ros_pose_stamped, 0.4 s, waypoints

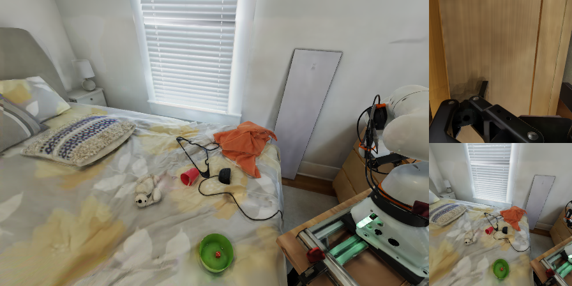R 210 -730 -63, -35 -44 -82, 52 64 -57, 89. Camera -63 657 667, 75 -36 -56, -42 -91 3
pose: {position: {x: 0.2104, y: -0.7296, z: -0.0629}, orientation: {x: -0.320, y: -0.900, z: 0.280, w: 0.095}}
gripper: {position: 0.0891}

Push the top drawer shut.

pose: {position: {x: 0.2060, y: -0.7276, z: -0.0610}, orientation: {x: -0.319, y: -0.900, z: 0.279, w: 0.100}}
gripper: {position: 0.0890}
